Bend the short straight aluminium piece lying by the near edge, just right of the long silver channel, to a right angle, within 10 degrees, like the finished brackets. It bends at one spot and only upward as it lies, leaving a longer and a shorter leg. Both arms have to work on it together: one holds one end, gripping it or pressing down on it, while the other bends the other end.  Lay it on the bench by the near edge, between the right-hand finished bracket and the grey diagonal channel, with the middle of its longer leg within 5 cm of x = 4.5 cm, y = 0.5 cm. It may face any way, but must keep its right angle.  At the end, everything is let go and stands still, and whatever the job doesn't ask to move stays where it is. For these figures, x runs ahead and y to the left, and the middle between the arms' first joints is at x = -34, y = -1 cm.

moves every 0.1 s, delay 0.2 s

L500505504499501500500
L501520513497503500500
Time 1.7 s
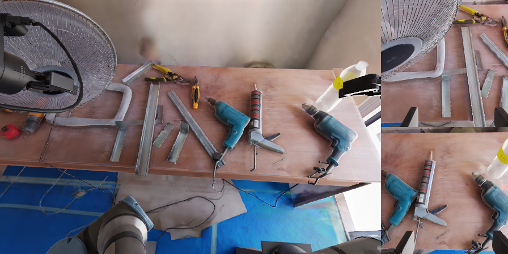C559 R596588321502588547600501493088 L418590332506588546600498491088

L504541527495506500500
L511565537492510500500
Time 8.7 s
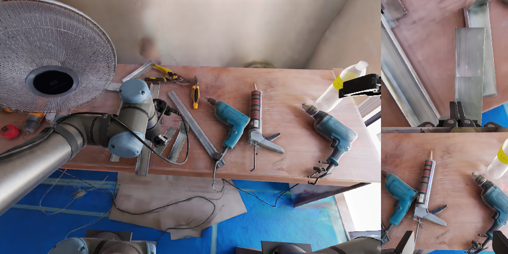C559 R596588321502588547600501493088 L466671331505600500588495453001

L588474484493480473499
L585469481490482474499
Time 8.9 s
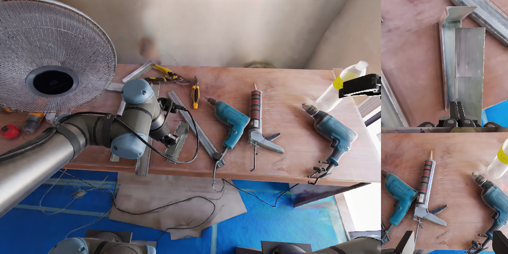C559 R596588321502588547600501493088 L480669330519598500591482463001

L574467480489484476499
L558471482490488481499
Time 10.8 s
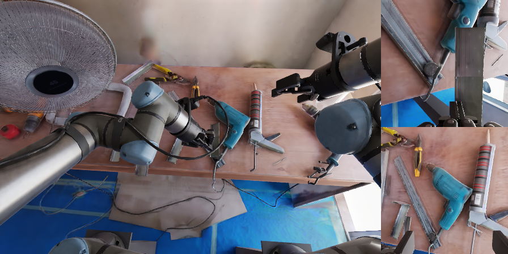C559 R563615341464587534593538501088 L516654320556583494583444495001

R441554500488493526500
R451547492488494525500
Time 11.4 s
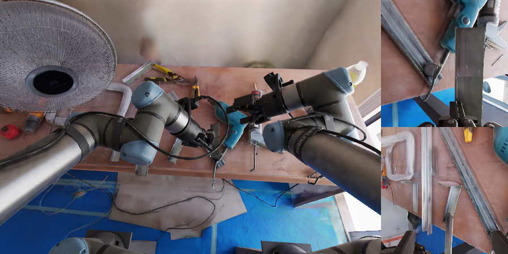C559 R532643342424564511564577498088 L516654320556583494583444495001

R495505496498499504500
R499502499
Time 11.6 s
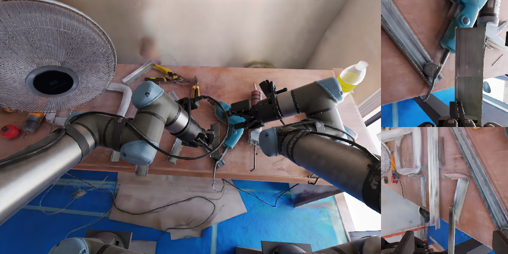C559 R529646340419559508559581497088 L516654320556583494583444495001

hold
hold
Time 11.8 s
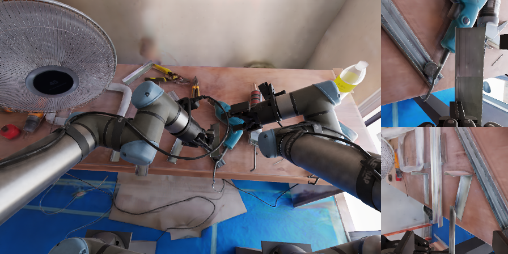C559 R528647339417556506556583496088 L516654320556583494583444495001

hold
hold
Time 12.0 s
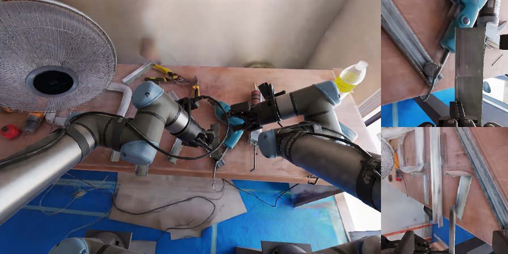C559 R528647339417556506556583496088 L516654320556583494583444495001

R496505500499500500460
R493508499499501500460
R489510500499501500460
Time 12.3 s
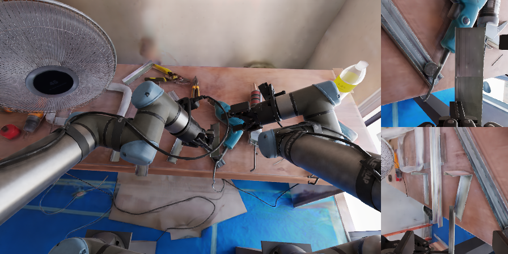C559 R528647339417556506556583496087 L516654320556583494583444495001

R489509500499501500460
R488509501499500500466
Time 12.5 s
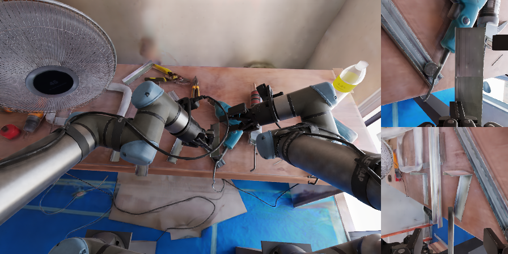C559 R527649339417556506556583495064 L516654320556583494583444495001

R489508500500500500475
R490507500500500500485
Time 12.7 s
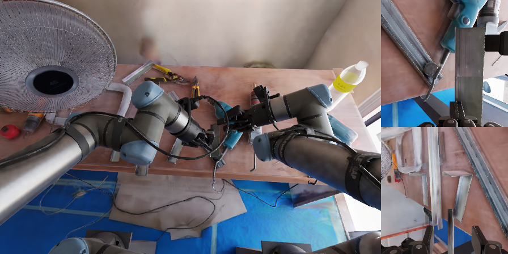C559 R524650339417556506556583494042 L516654320556583494583444495001

R491506500
R493505501
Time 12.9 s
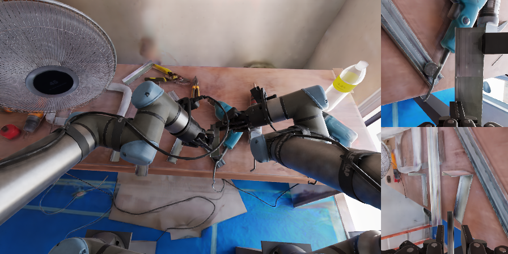C559 R523651339417556506556583494023 L516654320556583494583444495001

R494504501
R497502500500500500478
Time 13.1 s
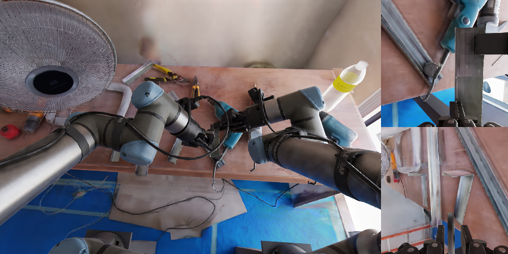C559 R521653339417556506555583494022 L516654320556583494583444495001

R498501500500500500478
R500500500500500500479
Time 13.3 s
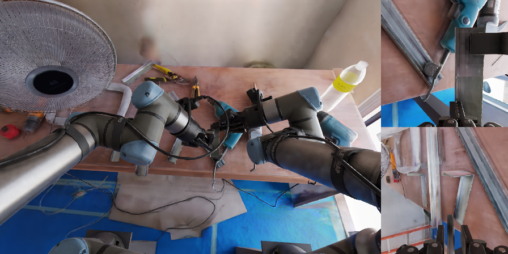C559 R520653339417556506555583494022 L516654320556583494583444495001

R500500500500500500494
R499499500504497499500
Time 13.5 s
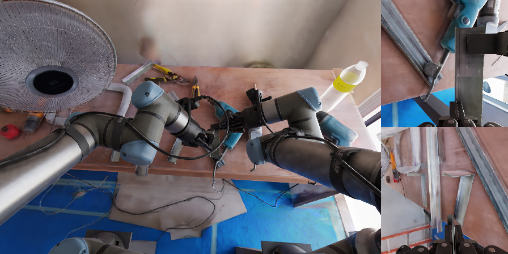C559 R520653339417556506555583494004 L516654320556583494583444495001

R498498500507495499500
R497496500513491499500
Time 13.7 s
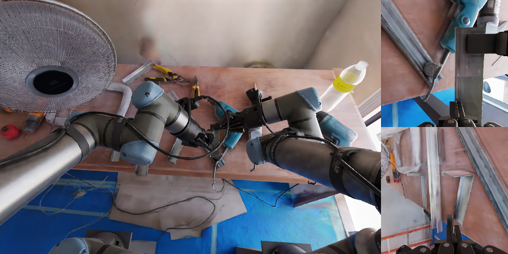C559 R520653339417556506556583494002 L516654320556583494583444495001

R496494499516489500498
R495493498519487499498
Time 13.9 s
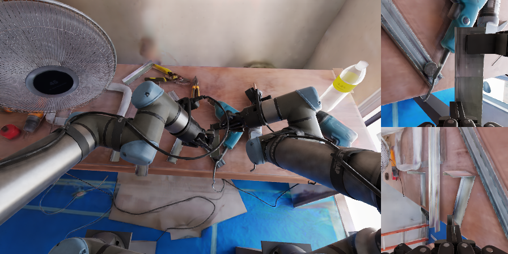C559 R519653339418556506556583501002 L516654320556583494583444495001

R495493498519487499498
R496493497519487499498
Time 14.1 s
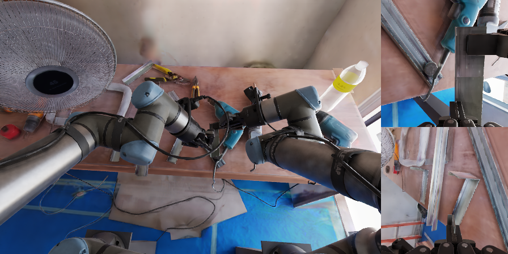C559 R519652339417556506556581514003 L516655320555583494583444495001

R496494497519487499498
R496495496519487499497
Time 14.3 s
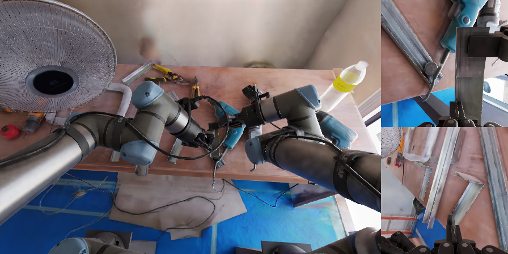C559 R518651339417556506556579525003 L516655320555583494583444495001

R496495496519487499497
R497496495519487499497
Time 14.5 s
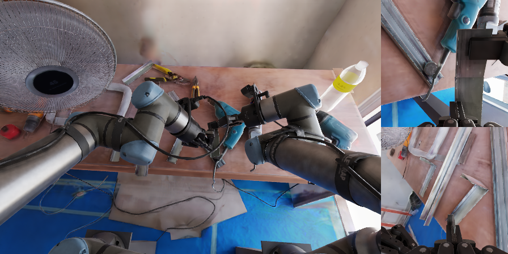C559 R517650338417556506553574543003 L516655320556583494583444495001

R497496494519487499497
R497497494519487498498
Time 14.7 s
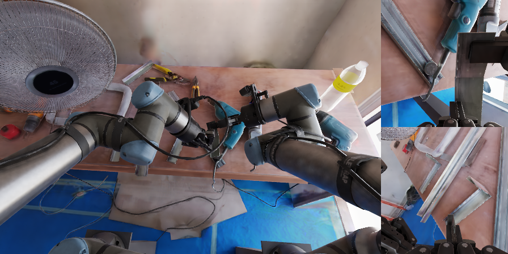C559 R516649338417556506549567556003 L516655320555583494583444495001

R497497494519487498497
R498497493518487498497
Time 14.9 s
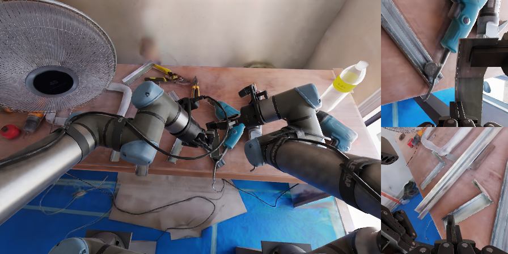C559 R516648337417555506545559567003 L516655320555583494583444495001

R498497493518487499498
R498498493518487499498
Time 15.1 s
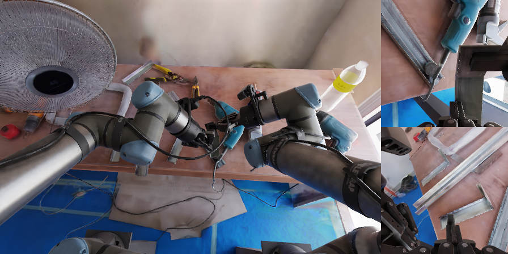C559 R515648336417556506541552575003 L516655320555583494583444495001

R498498492519487499498
R499499492519488499498
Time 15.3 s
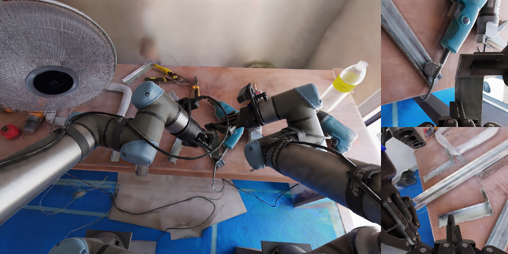C559 R515647335417556506533540586003 L516655320556583494583444495001

R499499492519488499498
R499500492519487499498
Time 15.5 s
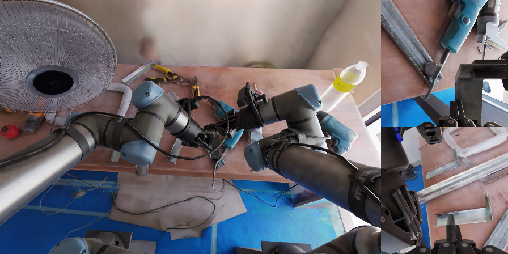C559 R514646333417556506526529592003 L516655320555583494583444495001

R499500492519487499498
R500501494515489499498
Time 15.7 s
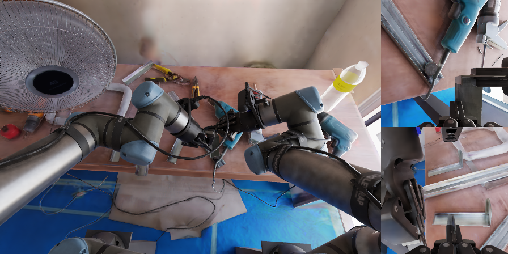C559 R514646332417555506519517597003 L516655320555583494583444495001

R500501495511492499498
R500501497506496499498
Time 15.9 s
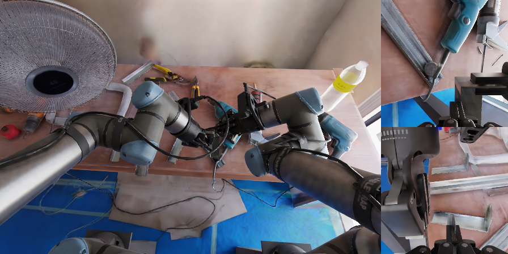C559 R514646331417555506511505599003 L516655320555583494583444495001

hold
R500500499500500500520
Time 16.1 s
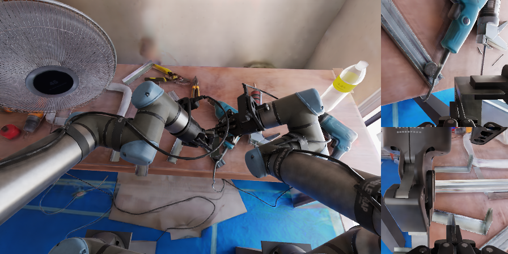C559 R514646330417555506506499600003 L516655320555583494583444495001

R501500499499500500520
R502497499499500500520
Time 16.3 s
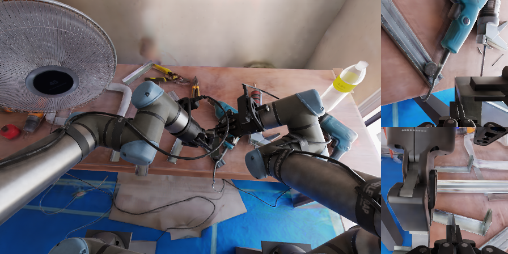C559 R514646330417556506506497600003 L516655320555583494583444495001

R504493500500500500508
R506489500
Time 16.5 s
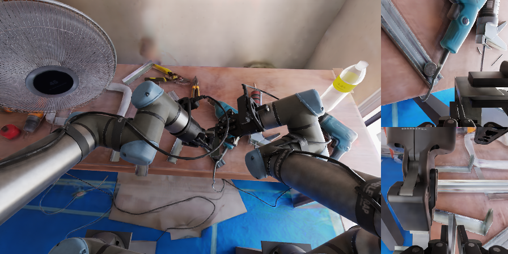C559 R514646330417556506506498600018 L516654320556583494583444494001

R508487500
R509487500
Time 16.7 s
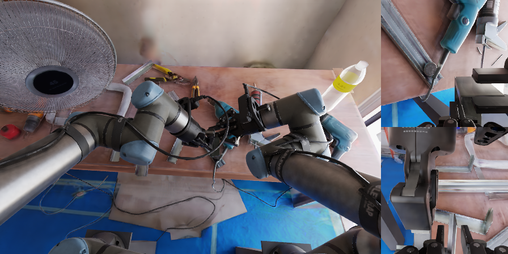C559 R515645329417556506506498600022 L516654320556583494583444494001

R509486500
R508486500
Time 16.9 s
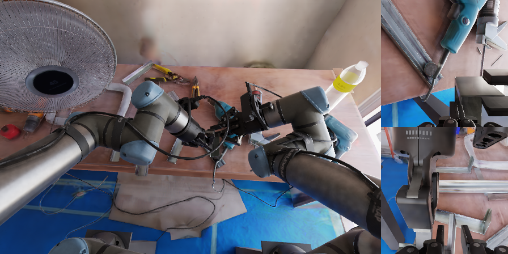C559 R516643329417556506505498600022 L516654320556583494583444494001

R508486500
R508486500
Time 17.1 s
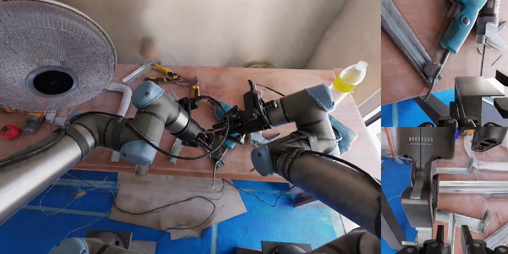C559 R518641329417556506505498600022 L516654320556583494583444494001

R509486500
R505490500
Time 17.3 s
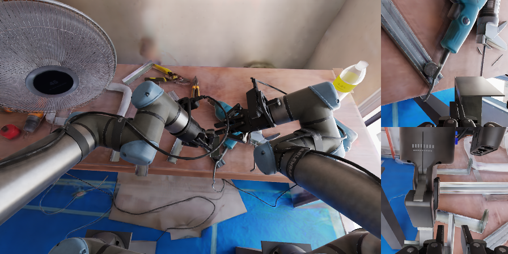C559 R519639329417556506505498600022 L516654320556583494583444495001

R502495501
hold
